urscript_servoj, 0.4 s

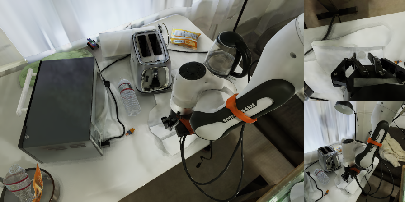R joints 11 23 13 -133 -14 157 46, 467 224 37, 0 1 -100, 17 99 1, 48. Camera 236 495 768, 45 -29 -85, -52 -85 1
servoj([0.1936, 0.4033, 0.2208, -2.3218, -0.2446, 2.7327, 0.8079])
rq_move(110)

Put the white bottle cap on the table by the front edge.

servoj([0.2047, 0.4056, 0.2119, -2.3190, -0.2555, 2.7307, 0.8221])
